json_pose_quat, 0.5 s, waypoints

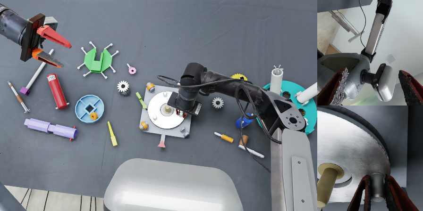R 401 -31 40, -25 5 -97, -30 -95 3, 14. L 417 271 426, -35 -91 -24, 52 -40 75, 56. Camera 159 23 1027, 26 3 -96, 10 -99 0
{"right": {"position": [0.401, -0.031, 0.040], "rotation": [0.005, -0.980, 0.155, 0.127], "gripper": 0.014}, "left": {"position": [0.417, 0.271, 0.426], "rotation": [0.534, 0.778, 0.124, -0.308], "gripper": 0.056}}

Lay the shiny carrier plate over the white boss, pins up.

{"right": {"position": [0.398, -0.033, 0.033], "rotation": [0.001, -0.979, 0.160, 0.128], "gripper": 0.000}, "left": {"rotation": [0.533, 0.779, 0.124, -0.306], "gripper": 0.057}}
